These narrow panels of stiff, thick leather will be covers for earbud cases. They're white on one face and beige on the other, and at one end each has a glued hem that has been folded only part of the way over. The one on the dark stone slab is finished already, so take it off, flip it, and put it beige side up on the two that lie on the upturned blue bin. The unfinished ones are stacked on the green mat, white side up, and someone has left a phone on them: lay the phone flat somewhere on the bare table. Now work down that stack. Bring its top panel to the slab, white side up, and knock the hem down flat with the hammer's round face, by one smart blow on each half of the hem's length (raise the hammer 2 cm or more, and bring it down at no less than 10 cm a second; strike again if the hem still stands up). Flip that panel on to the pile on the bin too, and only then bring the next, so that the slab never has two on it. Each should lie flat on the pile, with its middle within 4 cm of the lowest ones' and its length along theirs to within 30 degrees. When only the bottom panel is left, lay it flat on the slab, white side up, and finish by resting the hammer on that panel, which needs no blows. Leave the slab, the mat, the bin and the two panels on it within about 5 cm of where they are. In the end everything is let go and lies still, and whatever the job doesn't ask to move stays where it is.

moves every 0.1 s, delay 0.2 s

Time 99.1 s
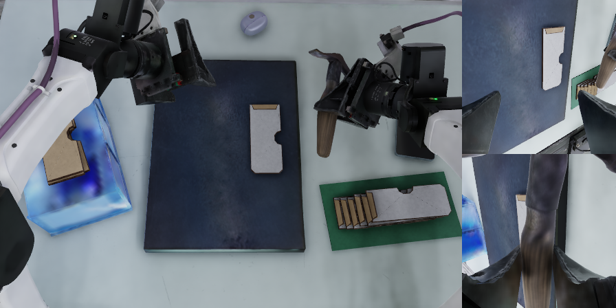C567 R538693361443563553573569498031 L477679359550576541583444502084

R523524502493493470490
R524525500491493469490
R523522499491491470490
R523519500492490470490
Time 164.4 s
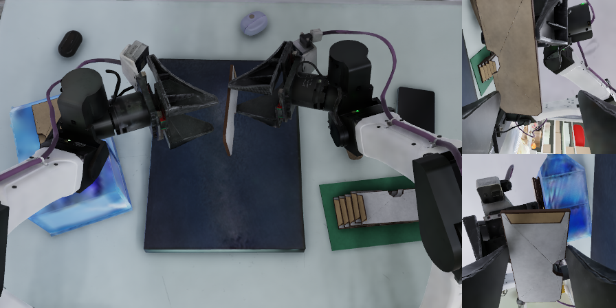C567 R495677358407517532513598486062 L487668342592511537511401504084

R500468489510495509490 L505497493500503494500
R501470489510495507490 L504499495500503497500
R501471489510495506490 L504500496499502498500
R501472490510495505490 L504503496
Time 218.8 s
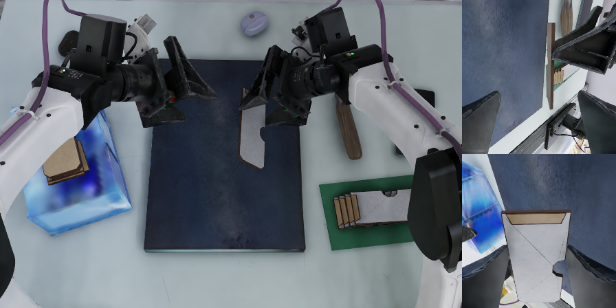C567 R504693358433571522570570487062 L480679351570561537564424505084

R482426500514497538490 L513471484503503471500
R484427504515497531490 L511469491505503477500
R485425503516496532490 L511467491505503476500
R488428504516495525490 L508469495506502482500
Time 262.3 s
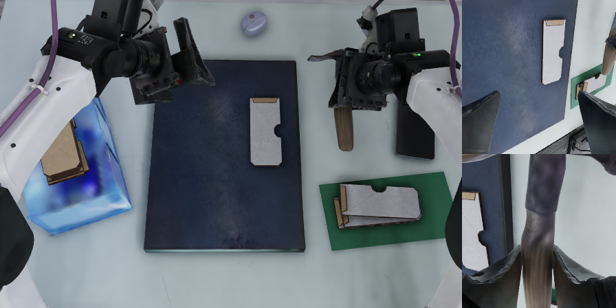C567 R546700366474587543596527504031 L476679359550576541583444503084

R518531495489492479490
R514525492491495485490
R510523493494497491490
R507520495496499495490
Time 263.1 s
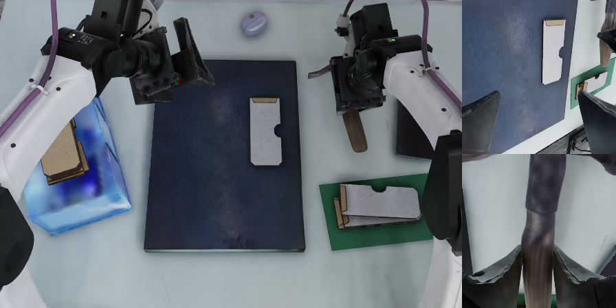C567 R551709367493594533599503514031 L476679359550576541583444503084

R503525494496501498490
R503524494497501498490
R502523494497501499490
R502521493497501499490
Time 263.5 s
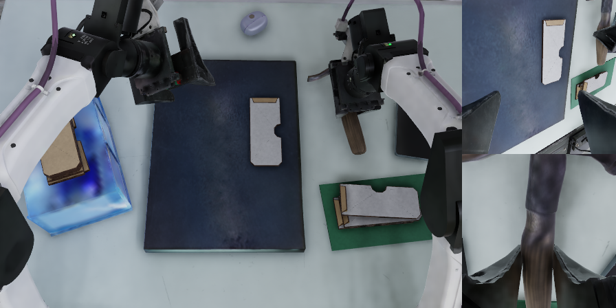C567 R552712368493594532599502514031 L476679359550576541583444503084

R502517494497501499490
R502515494497501499490
R502515494496501499490
R502515493496501499490
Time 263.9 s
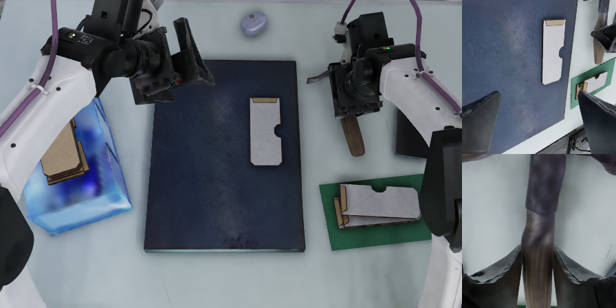C567 R552714368493594533599502514031 L476679359550576541583444503084

R502515493496501499490
R502513493496501499490
R502509494497501499490
R501504497
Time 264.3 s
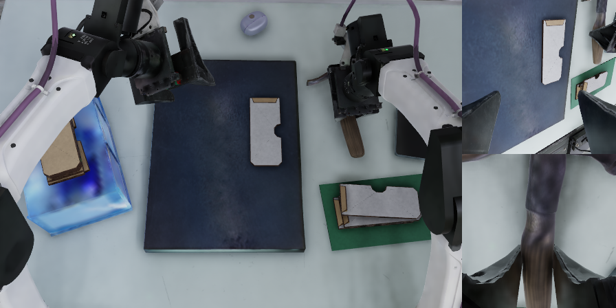C567 R552716367494595531599502514031 L476679359550576541583444503084

hold
hold
hold
R500499500500500500534
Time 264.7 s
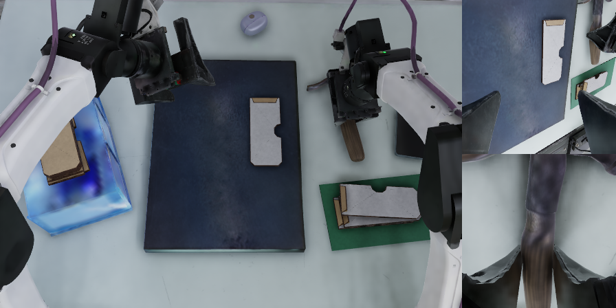C567 R552718366494595529599501514031 L476679359550576541583444503084

R500499500500500500534
R500499499500500500529
R500500498
R500494497
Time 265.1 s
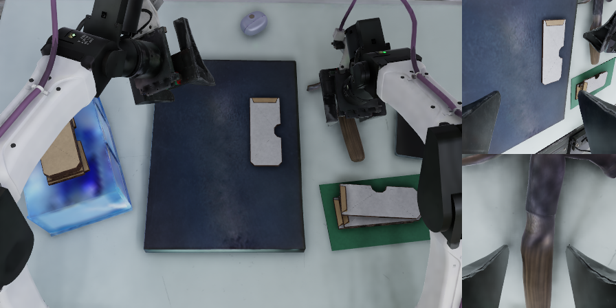C567 R552718367495595530599501514063 L476679359550576541583444503084

R500488497
R498475497
R496461498
R484456500500502500519
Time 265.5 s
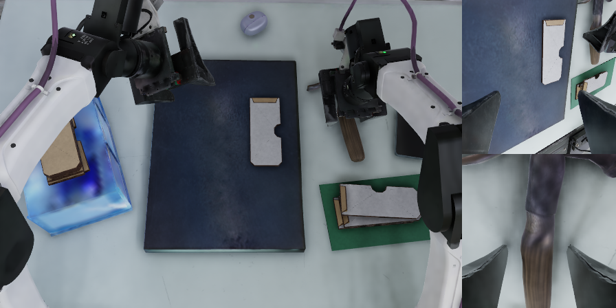C567 R552718366495595530599501514064 L476679359550576541583444503084

R473456498500503500519
R461467494499505500513
R456478490497506500500
R458488490496507500500
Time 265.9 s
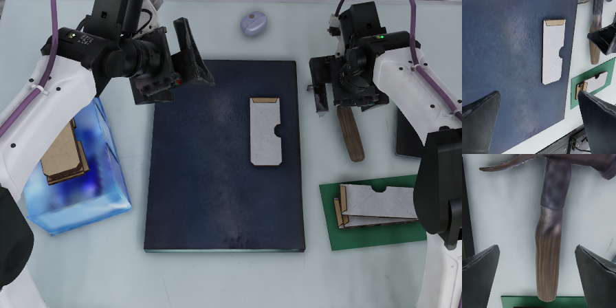C567 R547708368495595531599501513083 L476679359550576541583444503084

R460496491495508500500
R462505492493509499500
R464509491492509498500
R462509491493509498500
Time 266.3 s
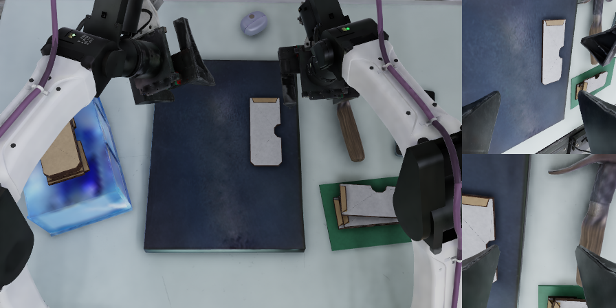C567 R531701368494594533599502511083 L476679359550576541583444503084

R464507490493509498500
R469506491494508498500
R477511492494508497500
R485516491494507497500
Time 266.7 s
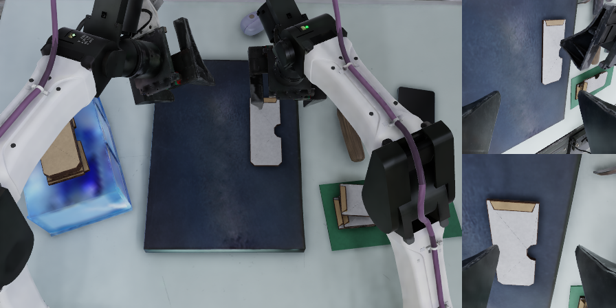C567 R517702368495595530600503506083 L476678359550576541583444503084

R493517491494506496500
R500518493495504497500
R503517495496503497500
R504516497497502498500
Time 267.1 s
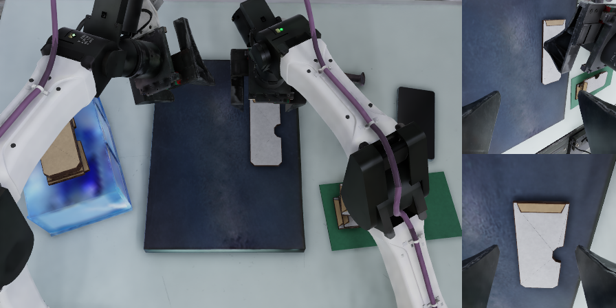C567 R510705367497596528600503501083 L476678359550576541583444503084

R505517497497502498500
R505520497497502498500
R504520497498502498500
R504518498498501498500
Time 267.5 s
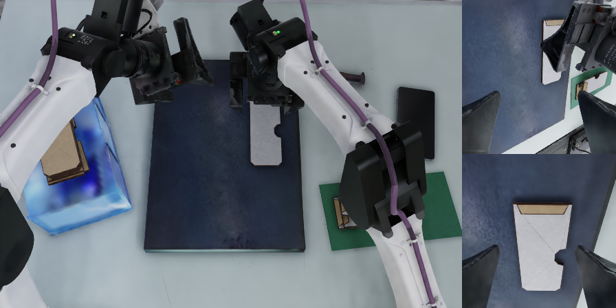C567 R510707366498596527600502500083 L476679359550576541583444503084

R504515498
R503511499
R504511498
R504510497498501498500
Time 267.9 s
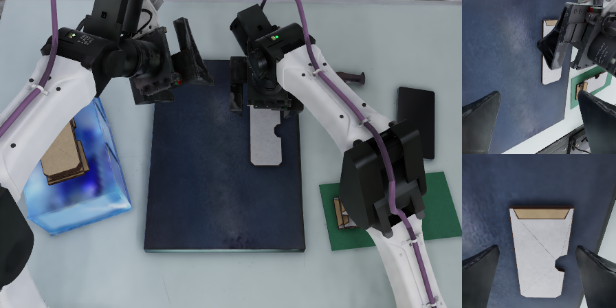C567 R510710366498596527600502500083 L476678359550576541583444503084

R504508497498501498500
R504507498498501498500
R504507497498501498500
R504507497498501498500
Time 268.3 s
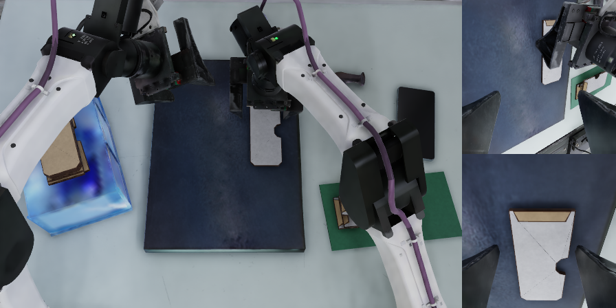C567 R510711366498596527600502500083 L476678359550576541583444503084

R504507497498501498500
R504507497
R503507497
R503506497
R502504498
R502501498
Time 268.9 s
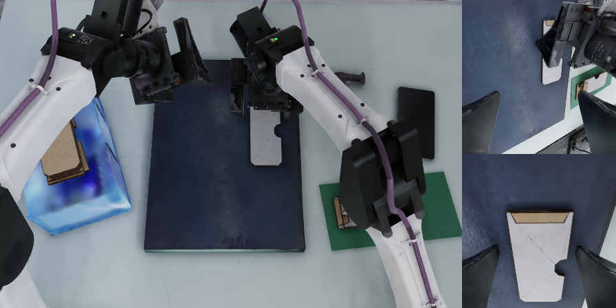C567 R511712366499596527600501499083 L476678359550576541583444503084

R502501498
R502501498
R502501498
R502501498
R502501498
R502501498
R502501498
R501501498
R501501498
R501501499499500499466
R502501499500500500466
R502501500500500500476
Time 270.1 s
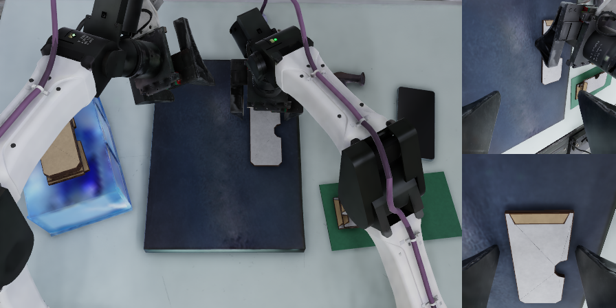C567 R511712366499596526600501499078 L476678359550576541583444503084

R501501500500499500489
R500501500500499500489
R500502499499499500489
hold
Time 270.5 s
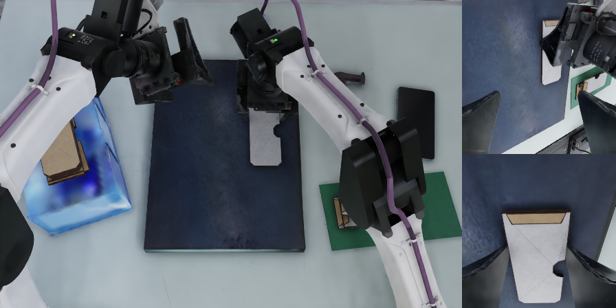C567 R511712366499596526600501499062 L476678359550576541583444503084

hold
R499496499
R499490499
R498478498500499503490
R496466499500499507490
R492458499501500514490
R488449500502500521490
R484442504506500528490
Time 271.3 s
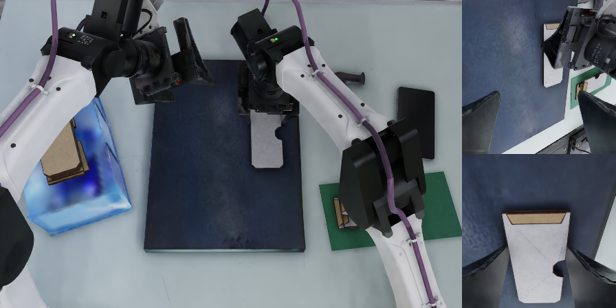C567 R512712363500598522600500499062 L476678359550576541583444503084

R481435504508500533490
R476431507510500536490
R472430511512500537490
R470433512511501538490 L501499498500500498500
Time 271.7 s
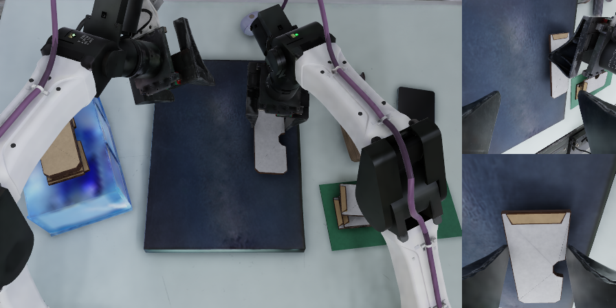C567 R513707359485598516599516496062 L476678359550576541583444503084

R470436510511500538490 L502498496500501495500
R471436509510500538490 L505496491499501488500
R471434509511500538490 L509492487499502482500
R471431510512500538490 L512485484500502477500
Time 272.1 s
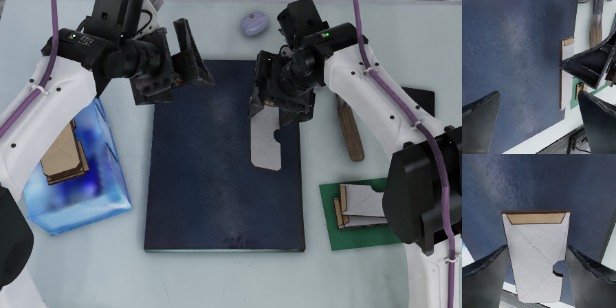C567 R510699358461590517591541493062 L476679358551576541582443503084

R472430509513500539490 L513479486502502473500
R472430509513500539490 L515476487503503471500
R474429508513499539490 L517476487503504470500
R474428509514499539490 L517476487503504470500
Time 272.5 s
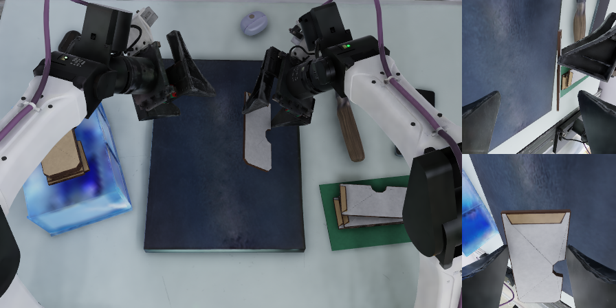C567 R506694356440578519577563488062 L478679352563567538571430505084

R475428508514498539490 L517476486502504470500
R477428507514498539490 L516474485502504469500
R478426506515498539490 L515471486503504469500
R480426505516498539490 L514471486504504470500
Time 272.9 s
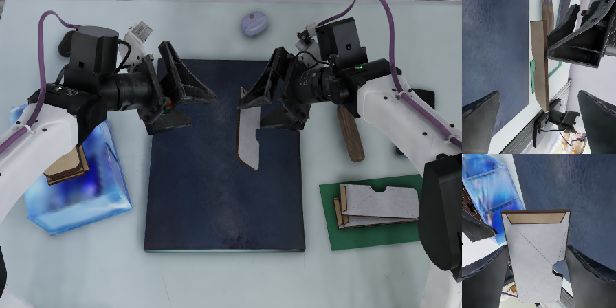C567 R502689355423559523557581484062 L482677348578550537552415506084

R484429505517497531490 L510473491505504477500
R486428505517496529490 L509473492505503479500
R489430505518496525490 L507475493505503483500
R490434502517496524490 L506480490504503484500
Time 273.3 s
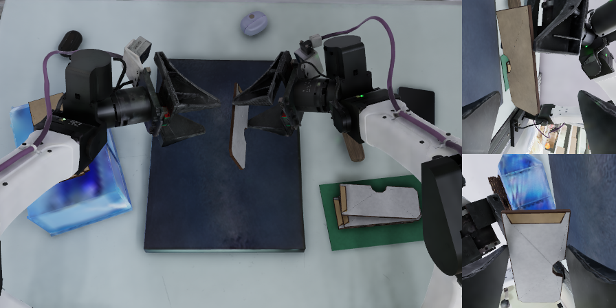C567 R498686355412539527535592481062 L485674344588531536530405507084

R492440499515496522490 L506483489503503485500
R492443499515496521490 L506485489503503485500
R493447498515496520490 L505488490502503486500
R493452497514496518490 L506490491502503487500
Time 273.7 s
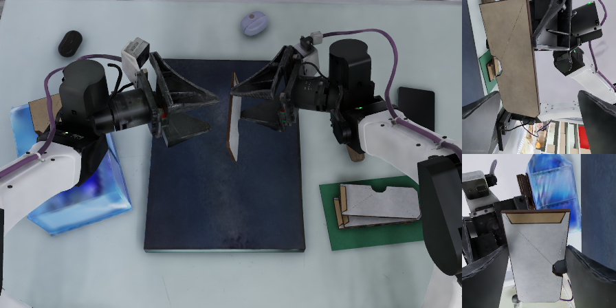C567 R497680356407523530519597484062 L487670342591518537517402505084

R494457497513496517490 L507495491501504488500
R495463497512496513490 L506500493500503492500
R496467497511496510490 L505504494499503495500
R496469497511496508490 L504504495499503498500
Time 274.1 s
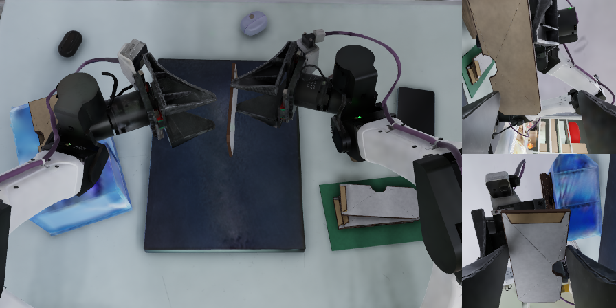C567 R496674357406510532507599487062 L487665341593505537505400502084

R496471497511496506490 L504506496499503499500
R496474496511496505490 L504509496498502500500
R497476496510496504490 L504509497
R497477497509496504490 L503509497
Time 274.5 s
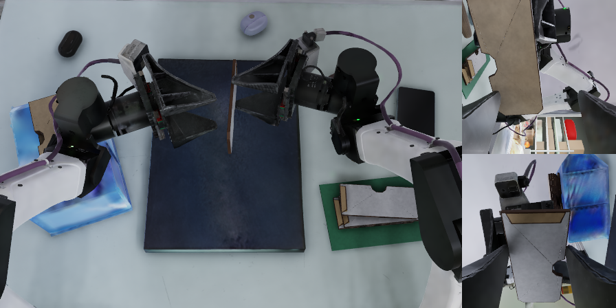C567 R496672357405506532503599489062 L488664340593502536502400502084

R497480498508497503490 L502508498
R497483500507498503490 L501505499
R498486501505499502490
R498491501503500501490
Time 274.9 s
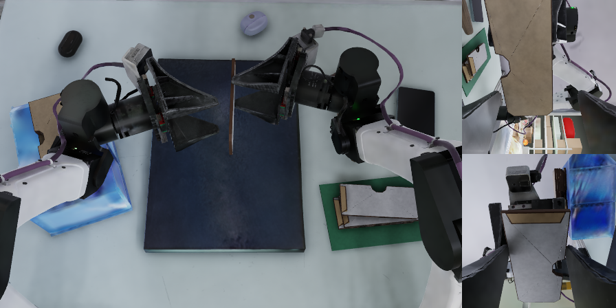C567 R495669356404502529500600493062 L488666340594503535502400503084

R499496501
hold
hold
hold
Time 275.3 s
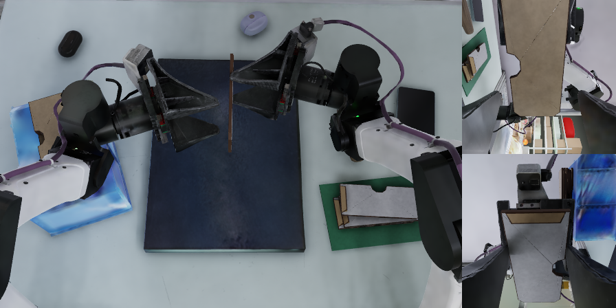C567 R495666356404500528499600497062 L489666339594503535502400503084

hold
L505500499
L509501498
L511501497
L507501500
L505501502
R501498500 L505501504500497500500
R501498500 L507501503
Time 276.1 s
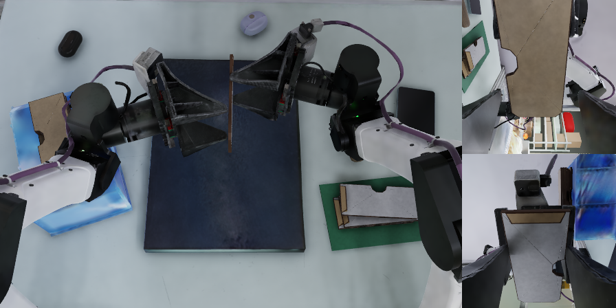C567 R495667356404500528499600496062 L492666337595503531502400503084

R501498500 L508501503
R501498500 L506500504500497500500
R501498500 L503499505500497499500
L500499506501496499500
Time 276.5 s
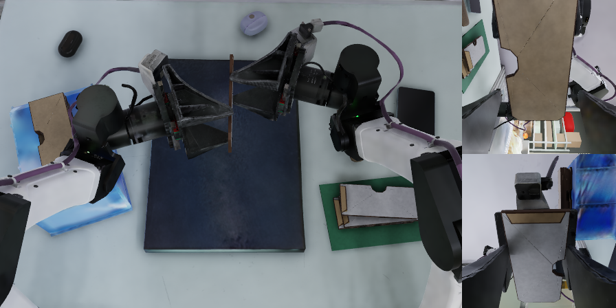C567 R495667356404501528499600496062 L494667336595504531503400504084

L499498506501497499500
L499499506501497500500
L499499505
L499499505
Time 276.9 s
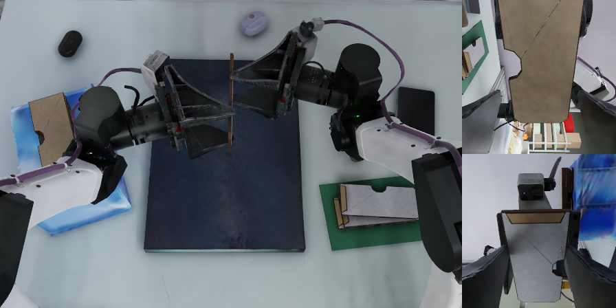C567 R495666356404500528499600496062 L495667336595503532502400504084

L499499504500498500488
L500499503500499500488
L500499502500499500482
L500500501500500500490
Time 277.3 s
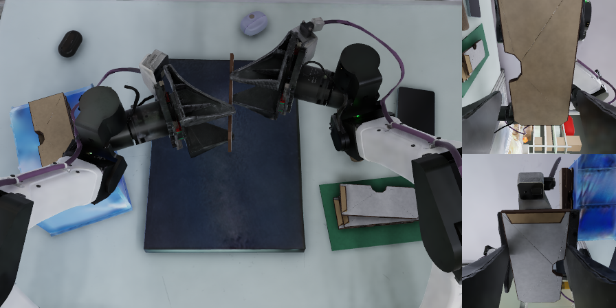C567 R495666356404500528499600496062 L495667337594503533502400503077

L500500501500500500480
L500500500500500500486
L500500500500500500489
L500500500500500500489
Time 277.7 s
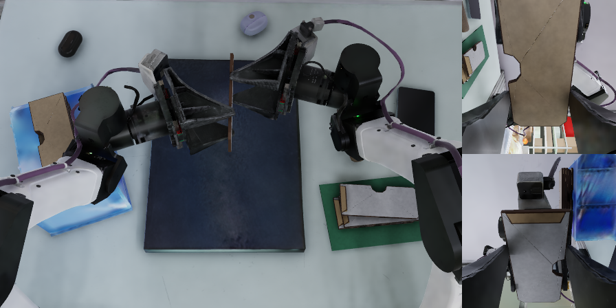C567 R495666356404500528499600497062 L495667337594503534502400503062

L500500500500500500490
hold
R500501500500500500523
R500501500500500500523
R500501500500500500519
hold
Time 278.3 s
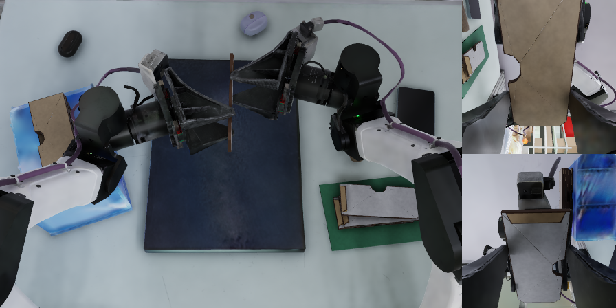C567 R495666356404500528499600497073 L495667337594503534502400503062

R503501500 L497499500
R507502500 L493499500
R515502500 L485499500
R522502498 L478499499
R529503496501499498500 L470498498500500504490
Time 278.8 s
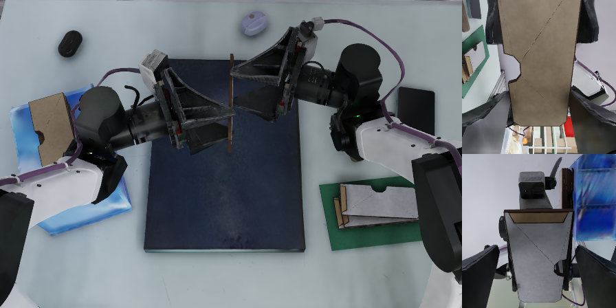C567 R495666356404500529499600497083 L494667337594503534502400504062

R530503492503497496500 L466497495499500507490
R527506486508495492500 L465492490499501514490
R525511482511494487500 L465489486500501519490
R523518478513493483500 L464490486499501523490
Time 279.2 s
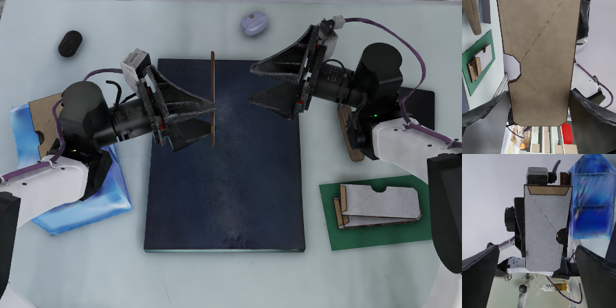C567 R504665357405500531500600500083 L486669340592508538506400508062

R523523476514492480500 L464492487498501526490
R523528476514491479500 L463500486495501527490
R523530475513490478500 L462506484492500529490
R522529476513489477500 L461510482492499529490
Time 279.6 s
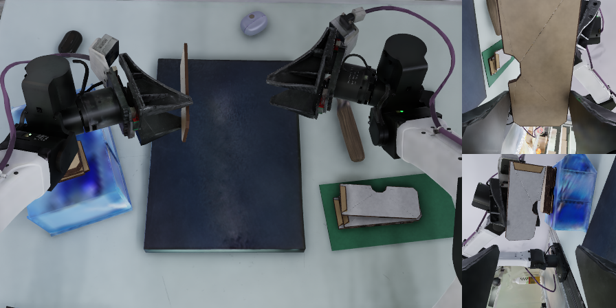C567 R511665353405509529514598516083 L475663340588525541525403507062

R522525476514488477500 L460509481492498530490
R522522476514487478500 L459506480493498529490
R523523475513488478500 L459503481494498529490
R524524475512487478500 L458503482495498529490
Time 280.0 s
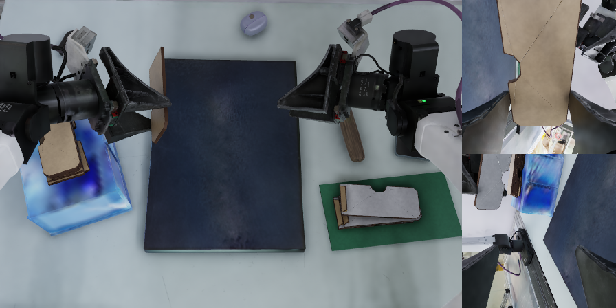C567 R517671348407526525533589533083 L465665340576550541549414515062

R524524475511487477500 L457505483495498529490
R524522476511486477500 L457508484494498529490
R524520476511485478500 L456509486493498529490
R524519476511484478500 L456511487493497529490
